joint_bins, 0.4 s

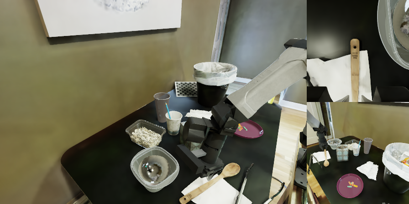R joints 43 111 64 -31 -7 -29, 250 233 70, 7 25 -97, 95 -31 -1, 23. Camera 138 604 546, 62 -63 -46, -72 -69 -3

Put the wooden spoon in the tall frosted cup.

129 139 125 148 128 129 154
